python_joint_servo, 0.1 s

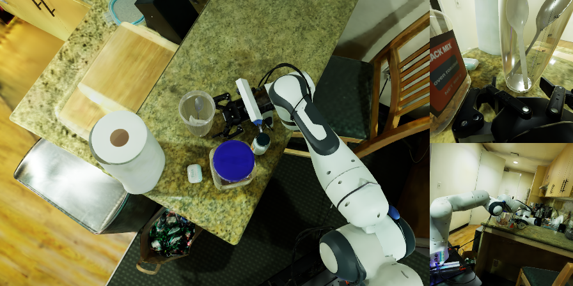R joints -17 66 9 -50 64 98 66, 808 65 30, 17 93 -33, 98 -18 -1, 87. Camera 520 203 997, 22 -13 -97, -49 -87 0
arm.servo_j([-0.304, 1.146, 0.162, -0.874, 1.116, 1.719, 1.157])
arm.gripper.move(0.087)

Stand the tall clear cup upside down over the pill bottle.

arm.servo_j([-0.289, 1.169, 0.173, -0.842, 1.135, 1.742, 1.163])
